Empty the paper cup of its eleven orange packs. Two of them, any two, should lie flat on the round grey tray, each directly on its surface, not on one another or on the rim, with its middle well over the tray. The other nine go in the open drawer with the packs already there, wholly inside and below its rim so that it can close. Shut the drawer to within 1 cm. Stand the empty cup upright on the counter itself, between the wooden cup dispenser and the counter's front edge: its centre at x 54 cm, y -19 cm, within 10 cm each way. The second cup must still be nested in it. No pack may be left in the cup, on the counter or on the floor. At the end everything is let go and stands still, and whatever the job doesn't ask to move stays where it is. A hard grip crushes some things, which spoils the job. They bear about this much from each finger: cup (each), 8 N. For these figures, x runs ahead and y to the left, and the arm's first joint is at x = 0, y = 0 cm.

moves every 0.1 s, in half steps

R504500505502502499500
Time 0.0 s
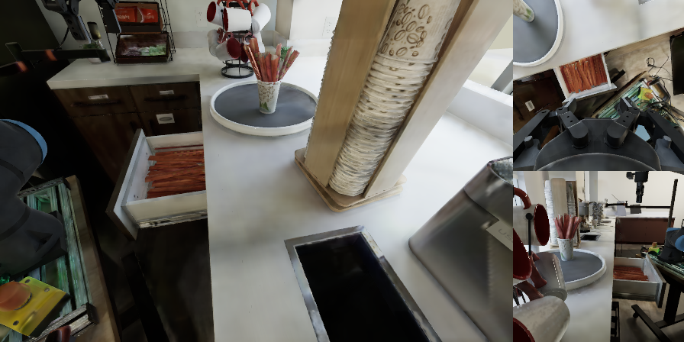C543 R432525359500600500493500400085

R521502517506510499500
R543504538513520499500
R572508562522532499500
R600512586530544499500
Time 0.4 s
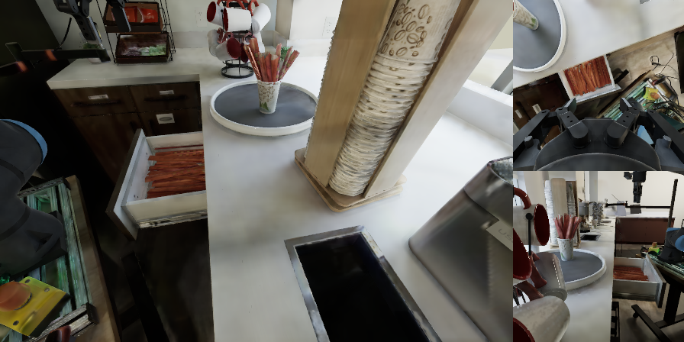C543 R435525362500600503488503401085

R626514610540556502500
R648516629547566503500
R664518641554572508500
R677518649559576513500
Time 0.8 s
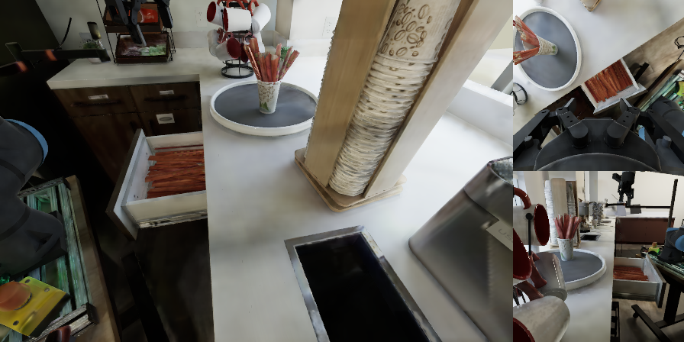C543 R454527378503597523462522410085

R681518653561576519500
R680518651563574524500
R675518645562570527500
R664520635562566531500
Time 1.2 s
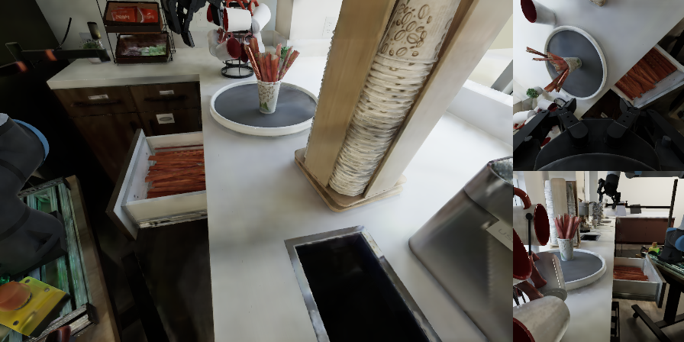C543 R475529396506589546434538435085

R649520622559558533500
R632518607554550533500
R611516590547542531500
R588514570538532527500
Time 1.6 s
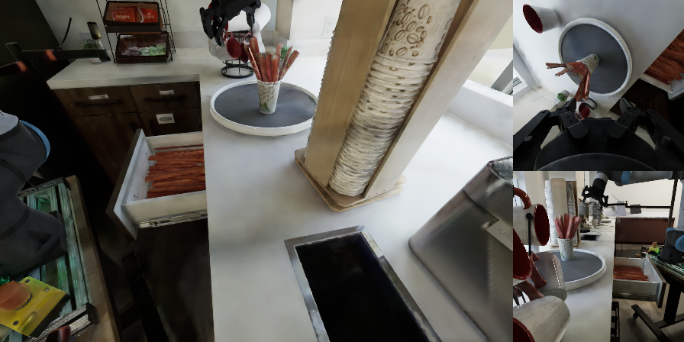C543 R492531410508577563417540461085

R562512551527522521500
R540510530517514514500
R523506518510508508500
R512504508504504505500
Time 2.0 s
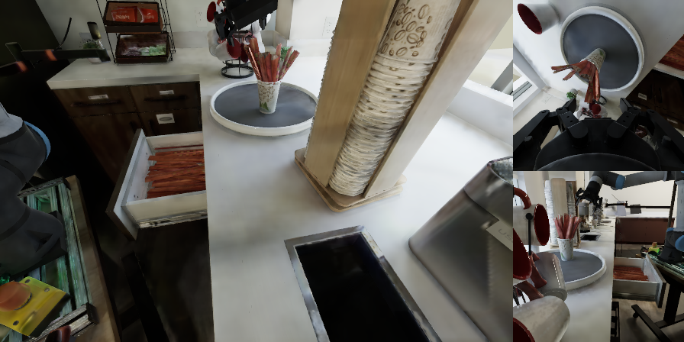C543 R497532415507572569412538470085

R508504503
R504504500
R502504499
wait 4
R506522517
R517566558
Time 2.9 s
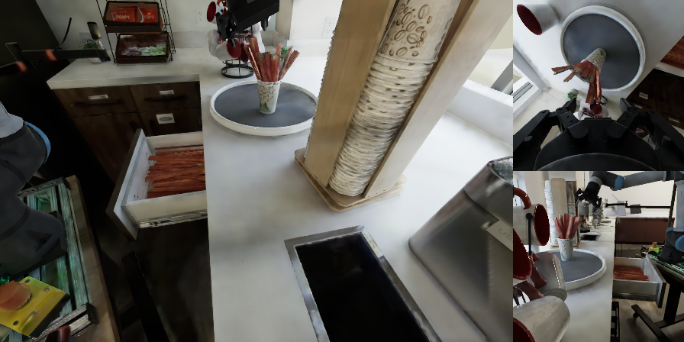C543 R498533415507571570412537471085

R524612597
R522626607
R514602586
R507570558
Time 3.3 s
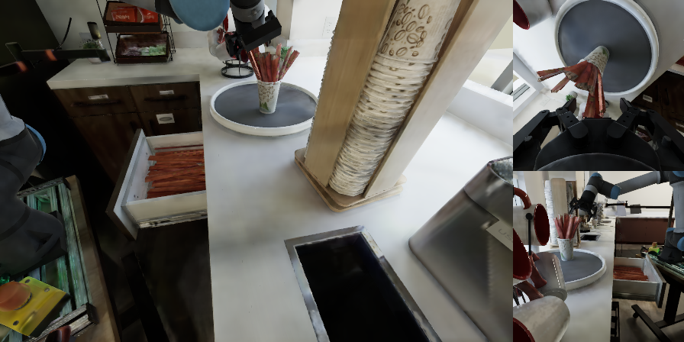C543 R502545426508571570412538471085

R500542533
R497522517
R497514508
R495508504
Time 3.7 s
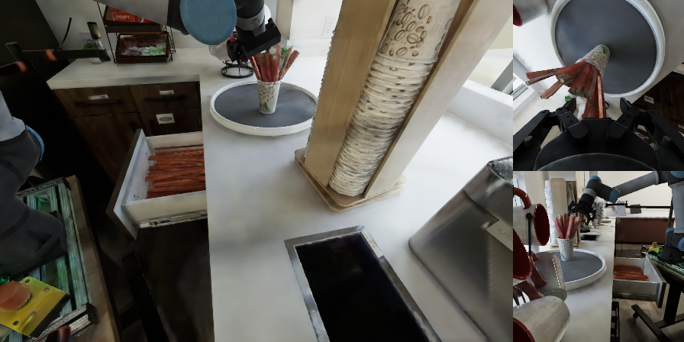C543 R502548429507571570412538471085

R496506502
R496504502
hold
hold
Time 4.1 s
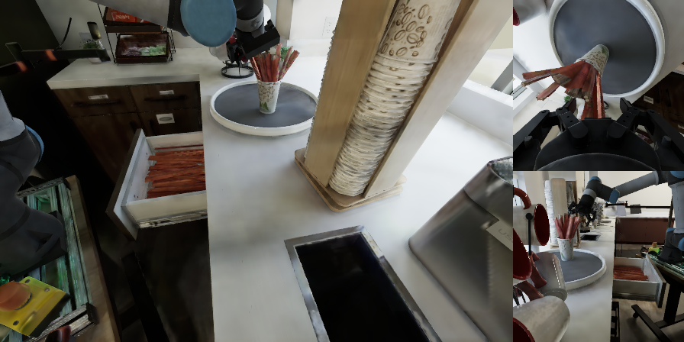C543 R501549429507571570412537471085

hold
hold
hold
R502496499500500500460
R501496497500500500460
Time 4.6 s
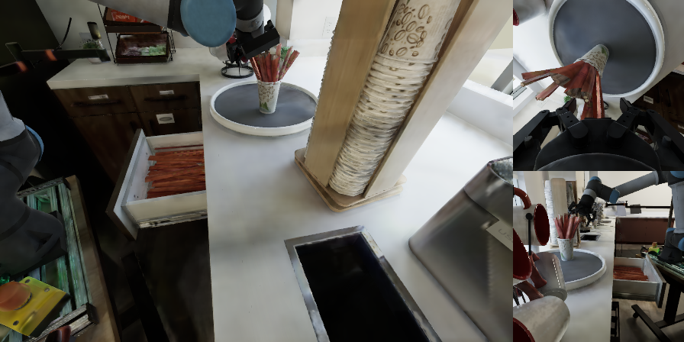C543 R501549429507571570412537471085

R501496497500500500460
R502494499
R502494499502500499460
R502492499502500499460
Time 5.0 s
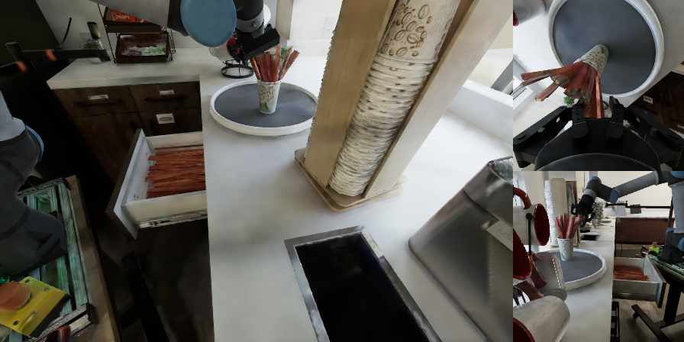C543 R501549429507572570412537471045

R500494500502500499460
R500494500502500499460
R500494500501500497463
R500496500499500498476
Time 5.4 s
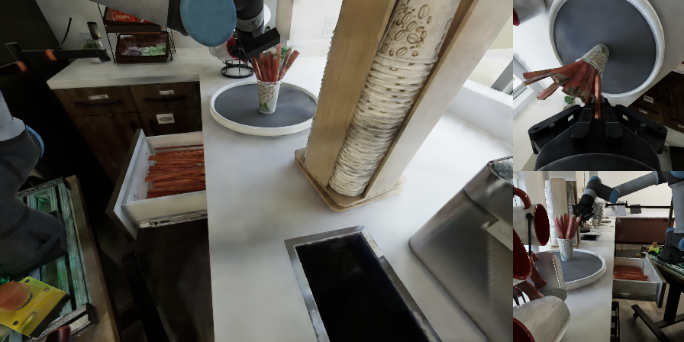C543 R501549429507571570412537471009

R498498501500500500490
R498500501500500500492
R496492500500500500492
R492484497500500500492
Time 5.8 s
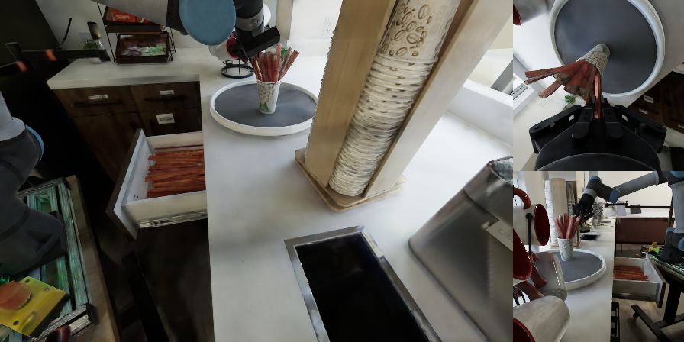C543 R501548429507571570412538471008

R489478496
R488474497
R488472497
R488470497
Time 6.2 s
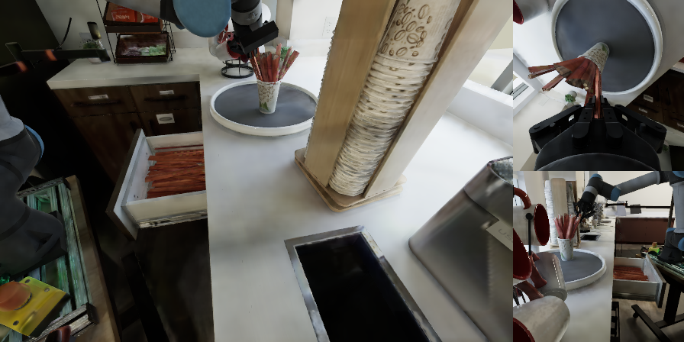C543 R500545429507571570412538471008

R490476498
R493482499
R496490500
R498494501
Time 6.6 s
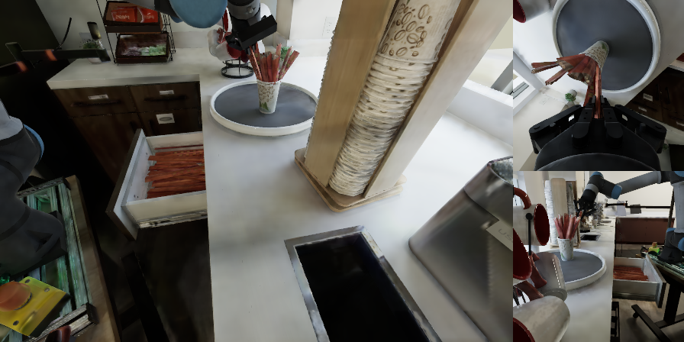C543 R499543428507571570412538471008

hold
hold
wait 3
R497488499
R484448494
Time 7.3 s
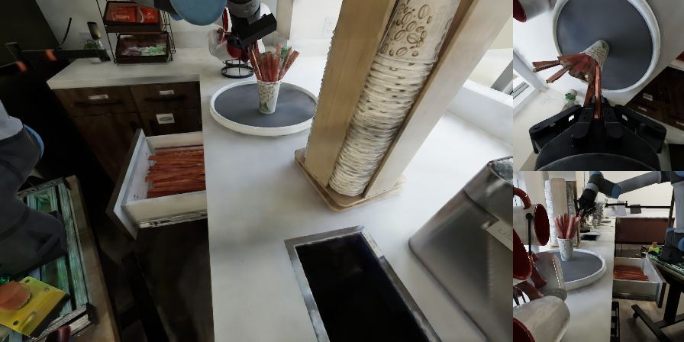C543 R499542428507571570412538471008

R464390488
R434326479
R400272468
R413310471
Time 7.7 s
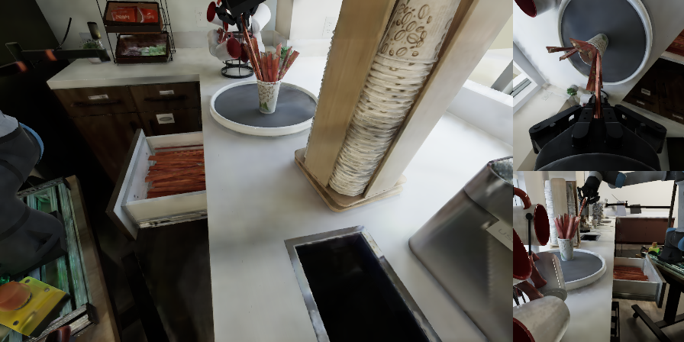C543 R492524426507571570412537471008

R385290464
R365284458
R388328465
R373328461
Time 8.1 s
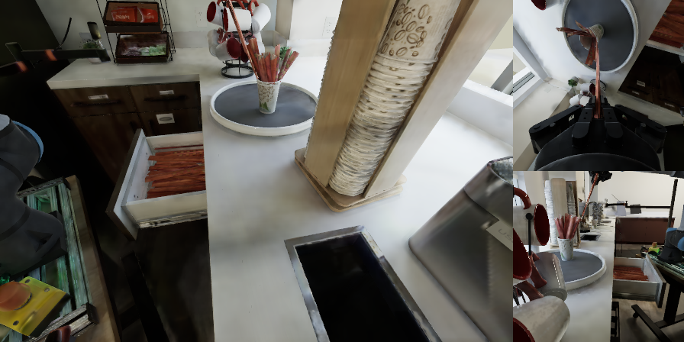C543 R478500422507571570412538471008

R375346460
R392374465
R420412474
R451446483
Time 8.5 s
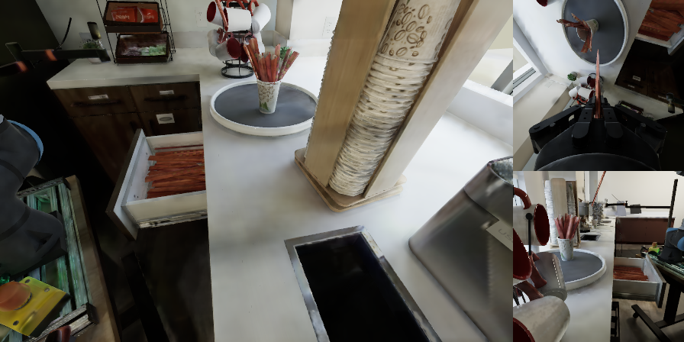C543 R466484418507571570412538471008

R474472490
R487488495
R495494498
hold
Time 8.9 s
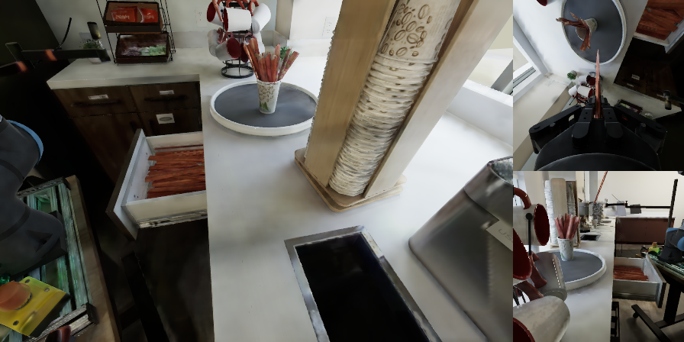C543 R463481417507571570412538471008

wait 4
R502512499496502502492
R503540503490504507492
R503584507479508516492
R502638510465512525492
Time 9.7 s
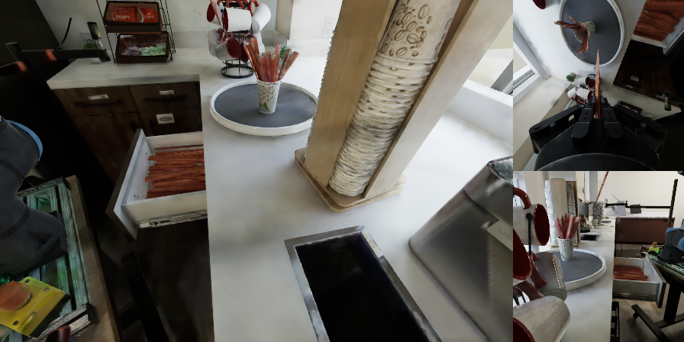C543 R463483417507573568411536471008

R499692512451516533492
R489742509437520539492
R475778503421522540492
R476726500435518531492
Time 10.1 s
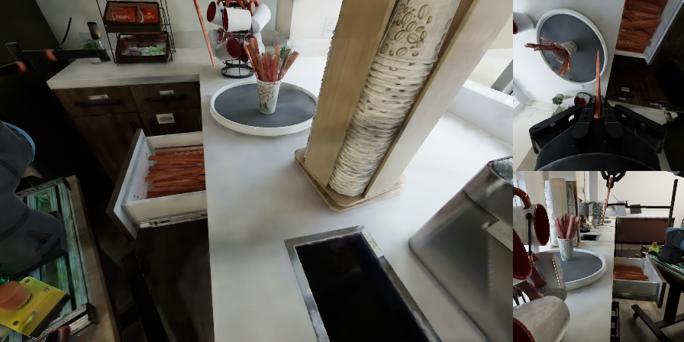C543 R462510419500588548405514473008

R462740489425518529492
R450750476417516524492
R457702478431512518492
R448716467420512512492
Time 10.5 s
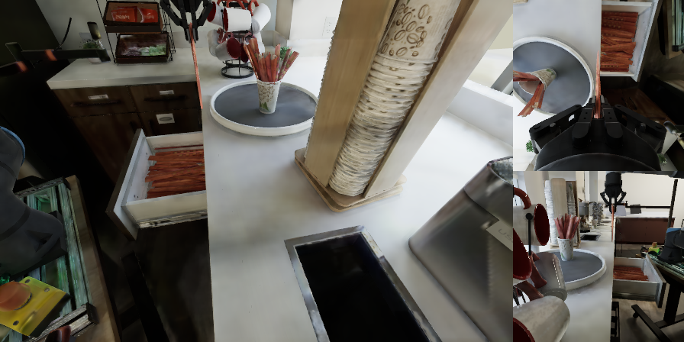C543 R458537417493598519403497478008

R438720455412510504492
R431728443403508498492
R427724434397504490492
R429706431397498481492
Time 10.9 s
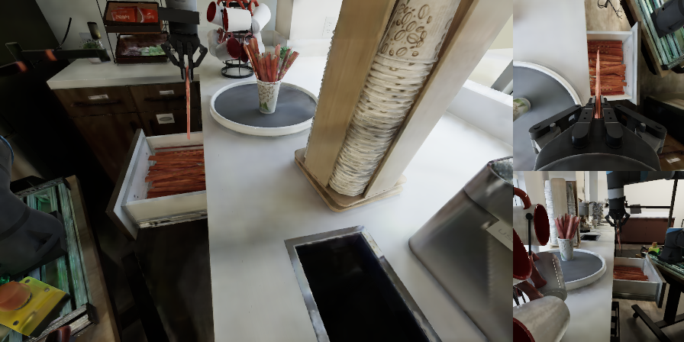C543 R450563411493598481402490484008

R437680432404492473492
R446650439414486471492
R455620450427484469492
R467592460442484473492
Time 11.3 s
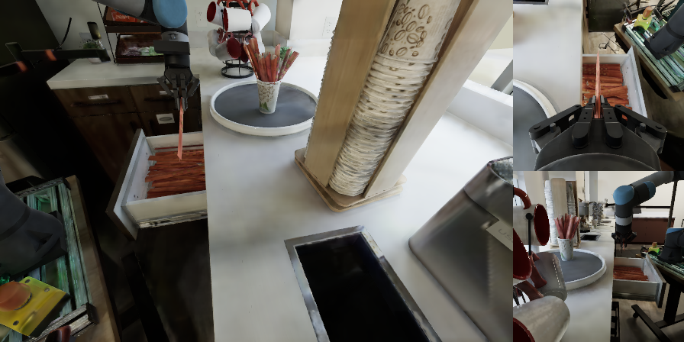C543 R444581404505585447402495483008

R474566472458486479492
R483544481474490486492
R489528490483494492492
R492518493492498497492
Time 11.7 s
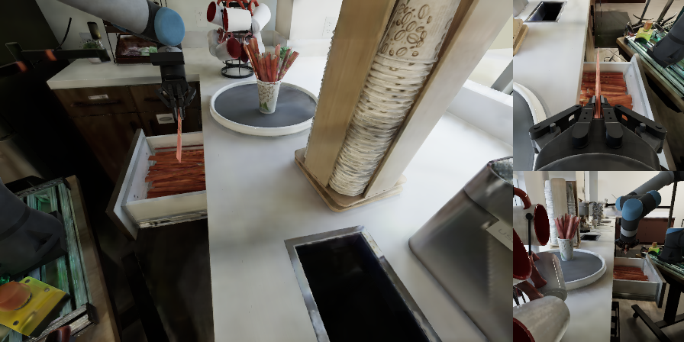C543 R442586401514577437402500479008

R496514495
R496510495
R496510495
R497508497
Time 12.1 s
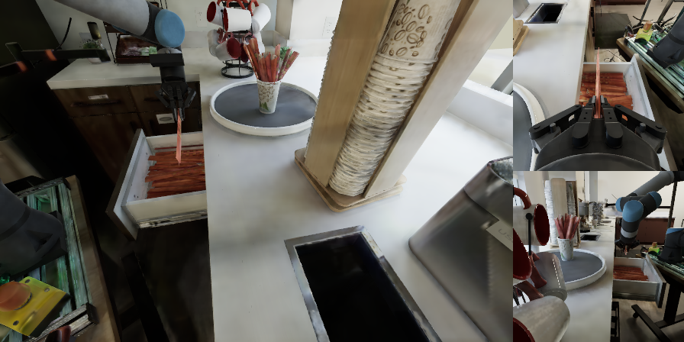C543 R442587401514576436402500479008

R497506497
R499504498
hold
hold
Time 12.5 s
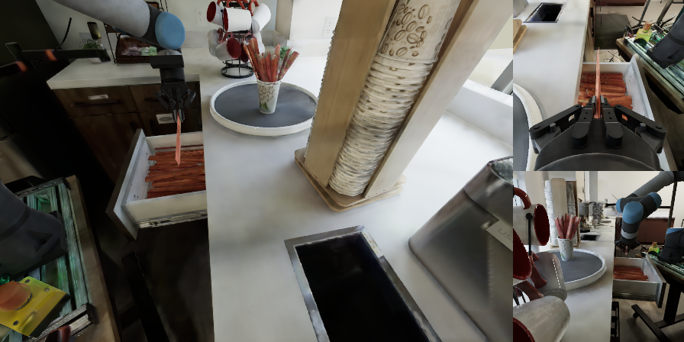C543 R441588401514576436402500479008

hold
R495522502
R476582504
R450654501
R422714491
R405734479
